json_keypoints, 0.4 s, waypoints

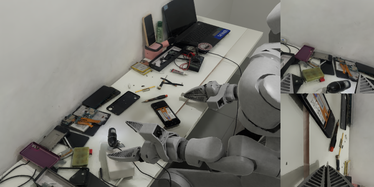R 344 -230 39, 90 2 -44, 44 1 90, 1. L 353 264 186, 93 1 -38, 12 -95 27, 119. Camera -79 780 926, 43 -64 -63, -83 -55 -1
{"right": {"points": [236.5, -232.4, 92.4, 339.3, -230.4, 29.8, 348.6, -230.3, 48.5]}, "left": {"points": [242.2, 263.4, 231.7, 361.5, 198.0, 205.3, 345.0, 330.5, 167.3]}}

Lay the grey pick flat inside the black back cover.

{"right": {"points": [371.3, -138.0, 118.3, 463.9, -119.8, 43.6, 474.7, -117.5, 60.3]}}
